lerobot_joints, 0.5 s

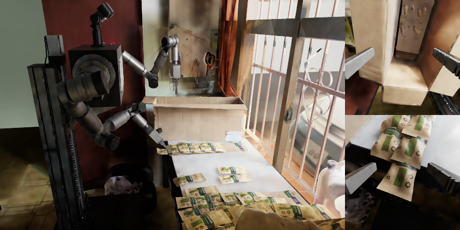R joints 106 -127 -135 -59 -35 65 38, 295 146 57, 58 21 -79, 32 -95 -1, 80. L joints -138 -71 112 -114 -55 142 -50, 397 405 312, 1 -1 -100, -1 -100 1, 92. Camera 167 -1147 717, 13 93 -34, 99 -14 0
{"right_j1.pos": 105.6, "right_j2.pos": -126.7, "right_j3.pos": -135.1, "right_j4.pos": -58.5, "right_j5.pos": -34.8, "right_j6.pos": 65.1, "right_j7.pos": 38.5, "right_grip.pos": 87, "left_j1.pos": -137.7, "left_j2.pos": -71.0, "left_j3.pos": 112.5, "left_j4.pos": -113.5, "left_j5.pos": -54.7, "left_j6.pos": 142.3, "left_j7.pos": -50.4, "left_grip.pos": 100}

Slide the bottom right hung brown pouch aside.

{"right_j1.pos": 107.9, "right_j2.pos": -126.1, "right_j3.pos": -134.5, "right_j4.pos": -52.7, "right_j5.pos": -34.2, "right_j6.pos": 60.6, "right_j7.pos": 41.3, "right_grip.pos": 88, "left_j1.pos": -137.7, "left_j2.pos": -71.0, "left_j3.pos": 112.5, "left_j4.pos": -113.5, "left_j5.pos": -54.7, "left_j6.pos": 142.3, "left_j7.pos": -50.4, "left_grip.pos": 100}
